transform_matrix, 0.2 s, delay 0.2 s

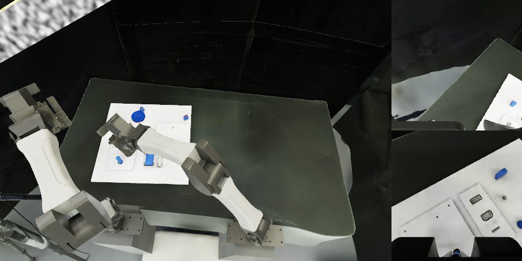R 267 256 47, 27 53 -80, 88 -47 -1, 10. L 241 456 234, 56 48 -68, 66 -75 1, 72. Camera -118 -25 899, 51 2 -86, 7 -100 3
right matrix: 0.382 0.882 0.275 0.267 0.707 -0.470 0.528 0.256 0.595 -0.008 -0.804 0.047; gripper: 0.010
left matrix: 0.506 0.660 0.555 0.241 0.452 -0.751 0.481 0.456 0.734 0.007 -0.679 0.234; gripper: 0.072

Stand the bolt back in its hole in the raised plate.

right matrix: 0.455 0.848 0.272 0.297 0.688 -0.529 0.497 0.221 0.565 -0.039 -0.824 0.112; gripper: 0.000
left matrix: 0.506 0.660 0.555 0.241 0.453 -0.751 0.480 0.456 0.734 0.008 -0.679 0.234; gripper: 0.074
